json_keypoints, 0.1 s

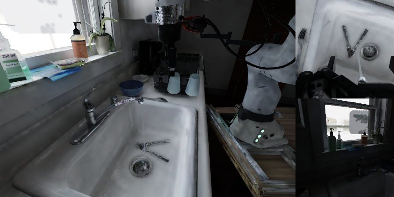R 374 -23 271, -10 -13 -99, 1 99 -13, 88. Camera 457 510 433, 1 -88 -47, -100 -1 0
{"arm": {"points": [386.5, -7.5, 389.7, 374.0, -76.3, 278.2, 374.5, 31.0, 264.4]}}

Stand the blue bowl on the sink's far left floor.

{"arm": {"points": [413.3, -78.3, 375.1, 416.2, -147.6, 263.2, 397.5, -41.8, 249.6]}}
